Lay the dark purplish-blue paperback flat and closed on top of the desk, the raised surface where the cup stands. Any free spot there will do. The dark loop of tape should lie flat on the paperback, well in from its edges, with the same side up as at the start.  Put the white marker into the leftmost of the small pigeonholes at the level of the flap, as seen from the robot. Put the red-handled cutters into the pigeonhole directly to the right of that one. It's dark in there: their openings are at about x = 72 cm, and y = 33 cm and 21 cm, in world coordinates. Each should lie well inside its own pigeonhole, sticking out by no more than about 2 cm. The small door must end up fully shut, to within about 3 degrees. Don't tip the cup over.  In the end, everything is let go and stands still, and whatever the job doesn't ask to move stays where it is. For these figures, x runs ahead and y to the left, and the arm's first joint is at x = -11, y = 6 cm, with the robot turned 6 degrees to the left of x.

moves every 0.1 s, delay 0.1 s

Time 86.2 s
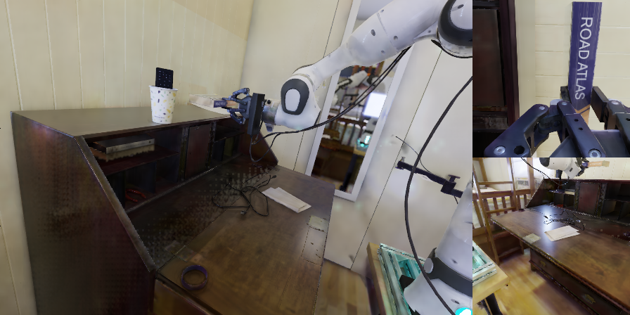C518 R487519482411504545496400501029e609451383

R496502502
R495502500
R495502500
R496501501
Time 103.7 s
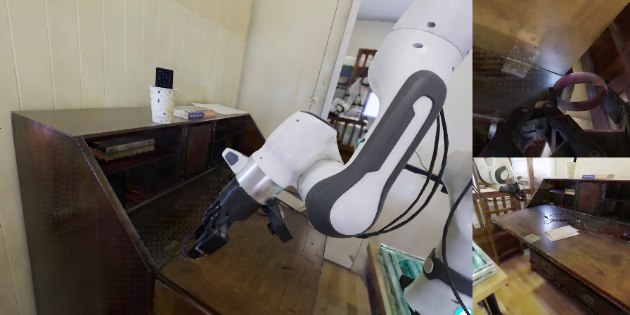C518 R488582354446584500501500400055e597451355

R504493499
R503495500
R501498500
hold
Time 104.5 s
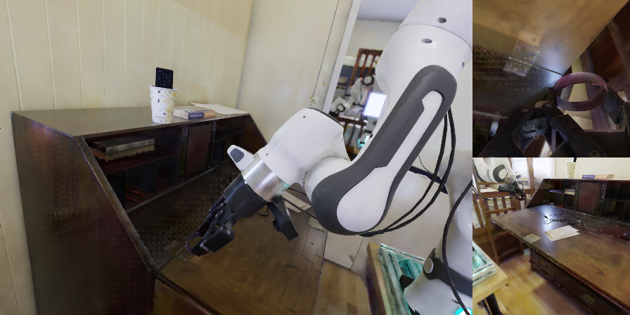C518 R490580354446584500501501400055e600450355

R498501500
R498501500
R498501500
R498501500
R497487519500502501490
R495472539500505501490
R494458556500507501490
R494449564501507501490
R495445564501507501490
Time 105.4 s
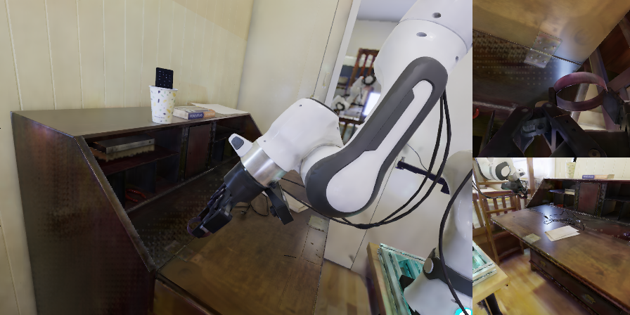C518 R488574364445583503495500400055e603448358

R497446562501507501490
R497448558500507500490
R496449557500507500490
R495449557499508500490
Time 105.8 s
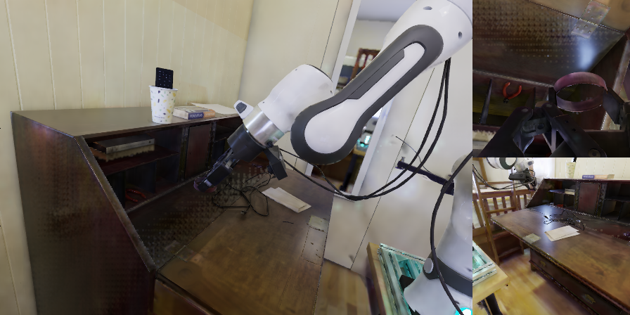C518 R486559385444582509486501401055e613445361

R495450560499508500490
R495450562500508500490
R495451563500508500490
R495458557500508500490
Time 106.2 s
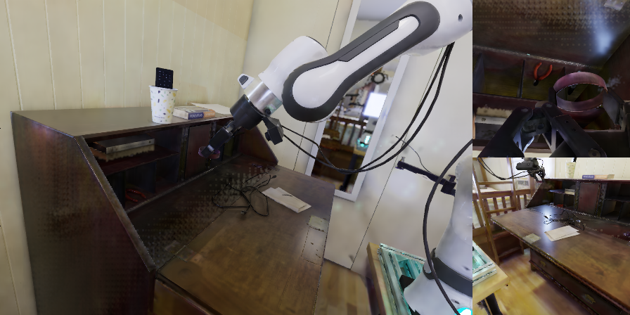C518 R485544402443581513478500403055e618443361

R495465551500507500490
R495473545501505499490
R495478541501505499490
R494482540501505499490
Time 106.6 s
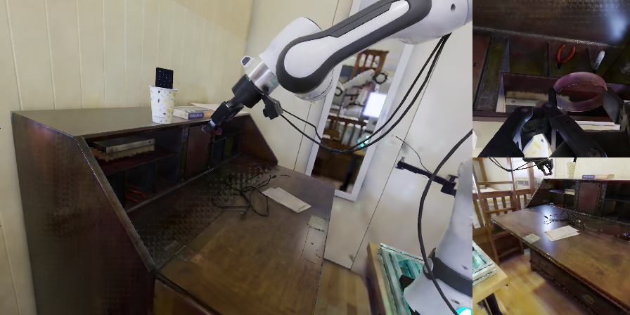C518 R484532417443580517471499404055e620443363

R492485542501505499490
R491488544501505498490
R490490545501505498490
R488491547502505498490
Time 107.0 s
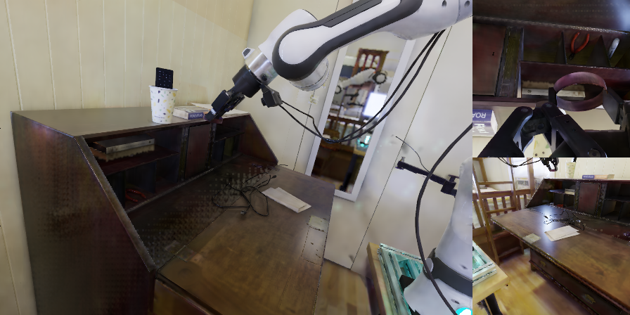C518 R483527427443580519466499406055e619443364

R488492547502506499490
R487494548502506499490
R487496548501507499490
R487498549501507499490
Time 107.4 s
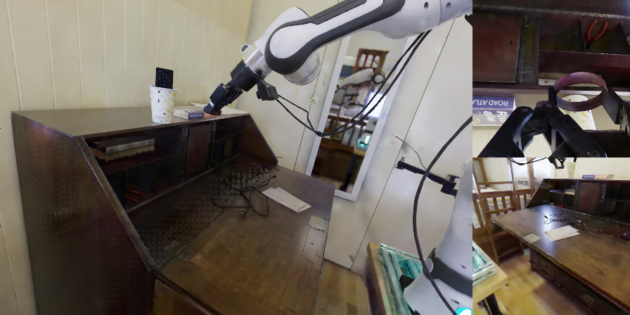C518 R480523438443579523462499407055e615445368

R487499549501507499490
R486500549501507499490
R486501549501507499490
R485501549501508499490
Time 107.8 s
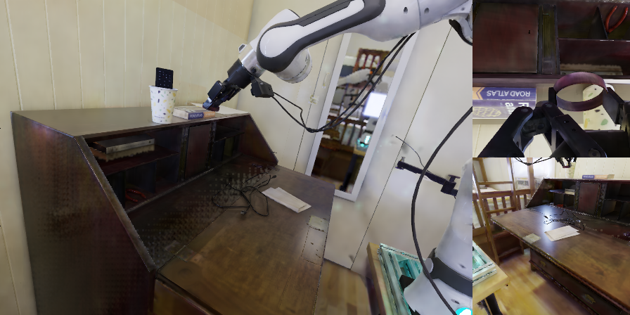C518 R478522450443578526458499409055e610447372

R485501549501508499490
R484501552501508499490
R484501556501508499490
R483502559501509499490
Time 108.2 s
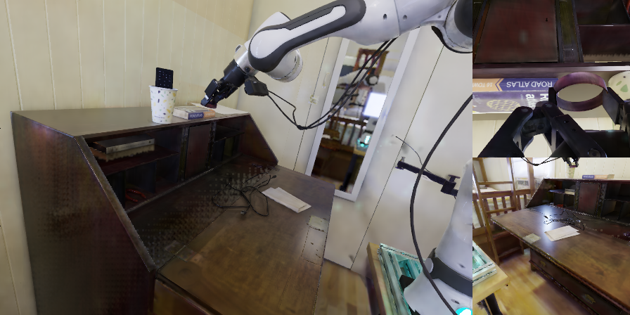C518 R474521461444577529453499412055e604451376

R486502549501508499490
R486503546501507499490
R486502545502507499490
R485502547502508499490
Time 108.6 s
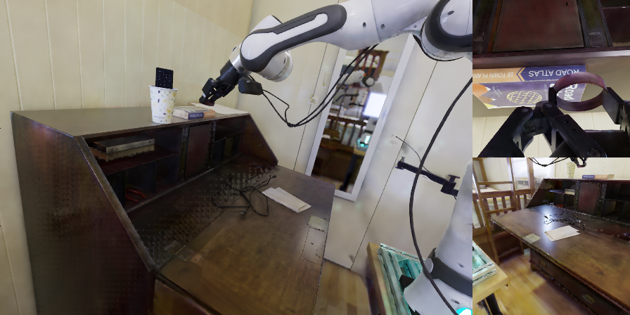C518 R471521473444576533448499414055e599455382

R485502550502508499490
R482504550501508499490
R480506550501507499490
R476508548502506499490
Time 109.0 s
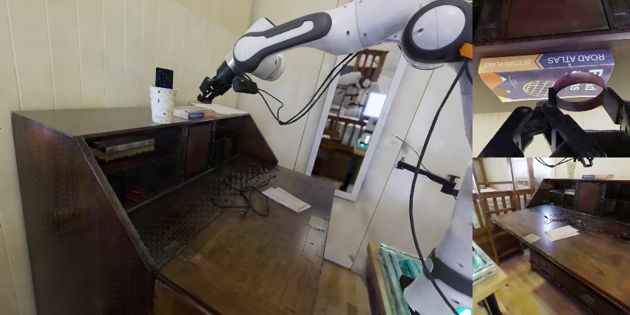C518 R468521484445576536444499417055e593461387

R473511546502505499490
R469513543502505499490
R466515540502504499490
R470519535502504499490
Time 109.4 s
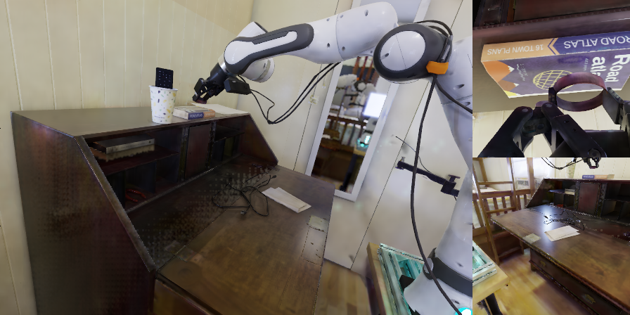C518 R461523493446576537442498418054e586471393

R475522530502504499490
R484520524502504499490
R491515519502503498490
R496510515502503498490
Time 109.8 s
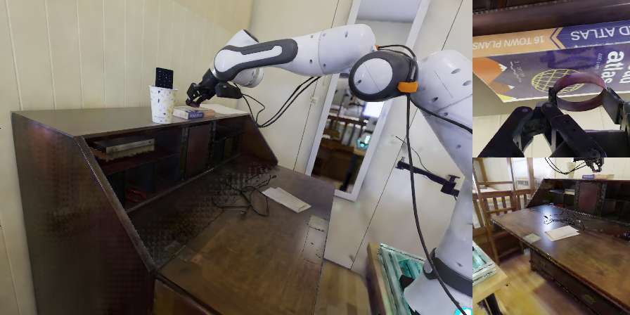C518 R454529498446575537442498419054e580482398

R499507512502503498490
R501505511502503498490
R502505510502503498490
R502505510502503498522
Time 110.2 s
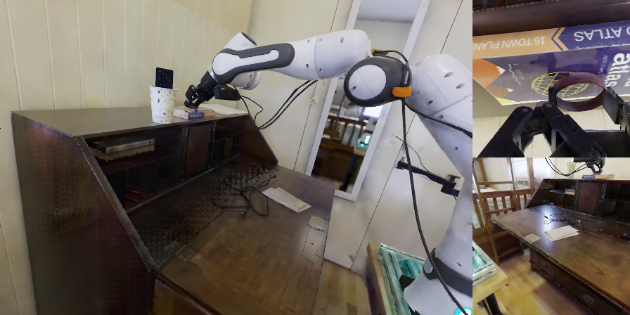C518 R453530499446575537442498419054e579485399

R502505510502503498521
R502505510502503498522
R502505510502503498515
R502504508501503498505
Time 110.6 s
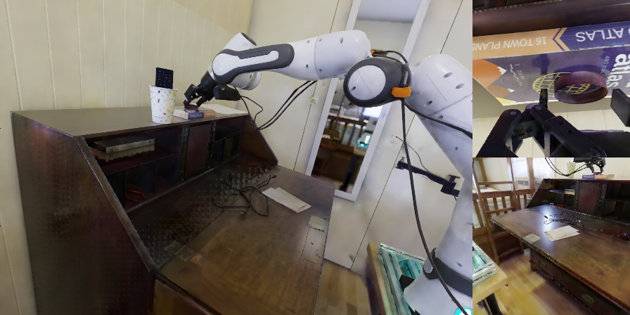C518 R453530500446575538442499419074e579485399

R501503506
R500501503
hold
hold
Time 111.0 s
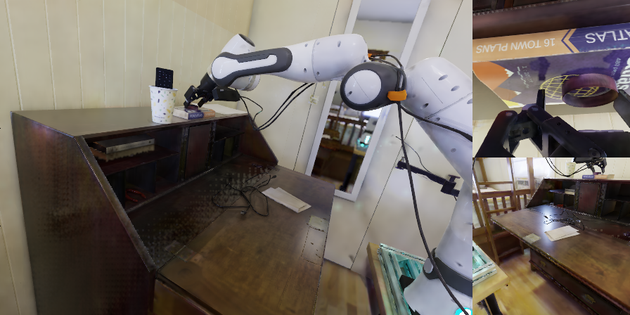C518 R454532502448576540440500420076e578487400

hold
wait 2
R503491497
R505481496
R511471491
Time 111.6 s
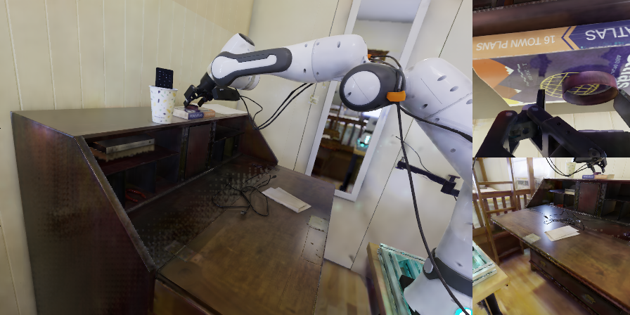C518 R454531502448576540440500420076e579487400

R517464486
R526461478
R535463471
R541466466
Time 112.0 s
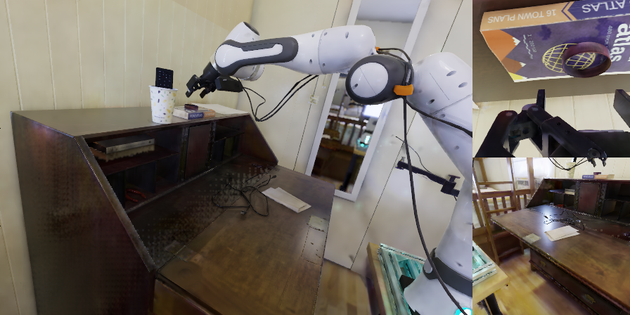C518 R456520501447574541440501420076e581481398

R545468462
R538480468
R529492474
R520503481
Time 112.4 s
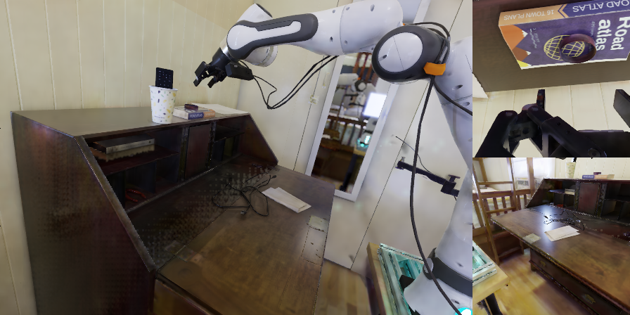C518 R463509495447575540439500421076e588469393

R514508486
R510508489
R509508490
R508512492
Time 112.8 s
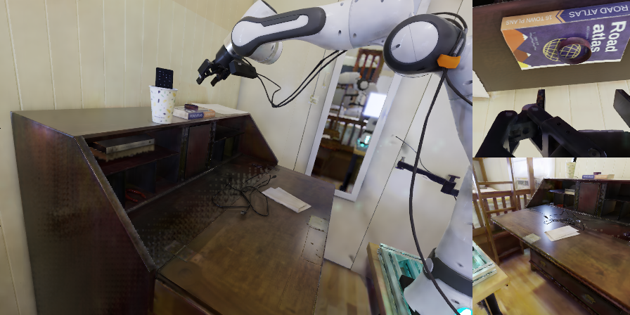C518 R466507493447574541439500421076e590465390

R507516495
R505516498
R502512500
R500506501
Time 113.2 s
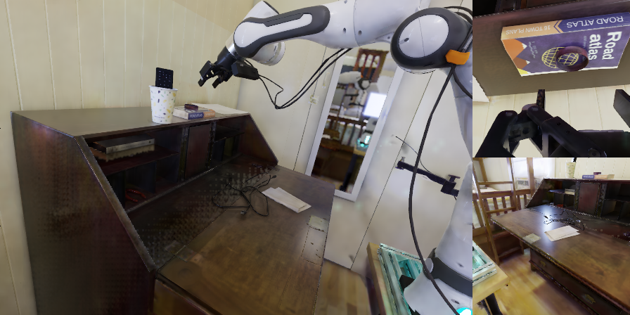C518 R468509491448576540439500420076e592463389

hold
R498498501
R498498501
R498498501
R498498501
R498498501
R498498501
R498498501
R498499501
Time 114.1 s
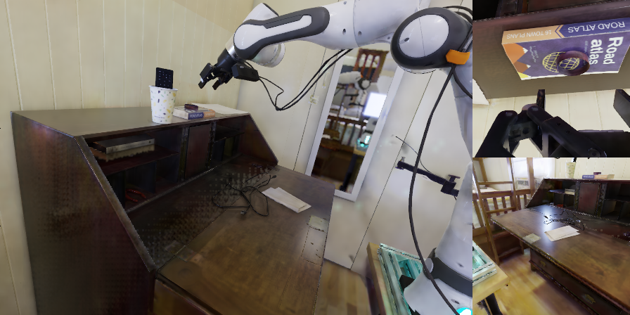C518 R468510491448576540440501420076e592463389

R498500501
R498500501
R498501501
R499501501
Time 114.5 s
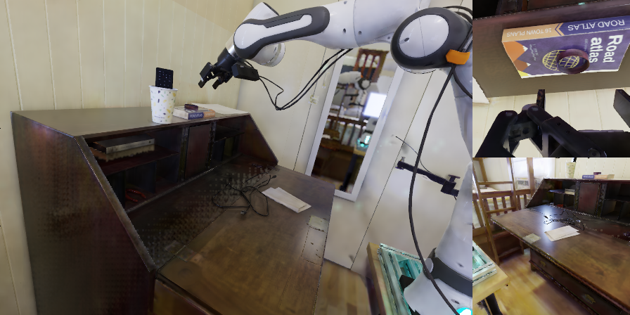C518 R468509491448576540440501420076e592463389

R499502501
R499502501
R499502501
R499502501
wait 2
